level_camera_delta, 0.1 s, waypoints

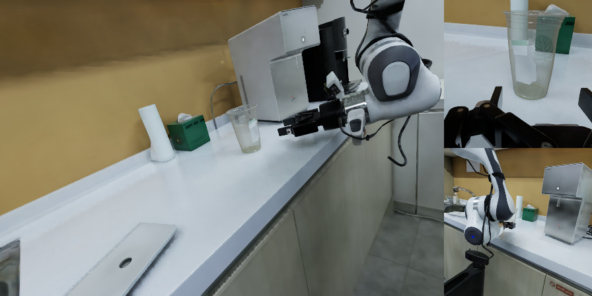R 126 193 632, -91 11 40, 40 0 92, 83. Camera 254, -8 31 95, 97 26 0

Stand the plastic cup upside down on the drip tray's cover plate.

R471500520500500499501
